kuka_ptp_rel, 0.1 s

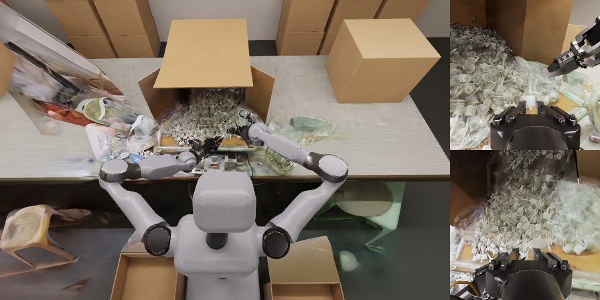R joints -132 -45 100 96 151 -21 30, 633 -45 250, 55 48 -69, 16 -87 -47, 25. L joints 145 47 -90 -104 -102 -11 -17, 633 -1 191, 74 -59 -32, -59 -80 12, 18. Camera -165 -46 1307, 54 2 -84, 1 -100 -2

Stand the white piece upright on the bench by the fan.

R: PTP_REL {A1 -0.38, A2 0.31, A3 0.73, A4 0.13, A5 -0.19, A6 -0.25, A7 0.35}
R: GRIP(25.0)
L: PTP_REL {A1 -0.05, A2 0.04, A3 -0.03, A4 -0.02, A5 -0.15, A6 0.03, A7 -0.05}
L: GRIP(13.2)
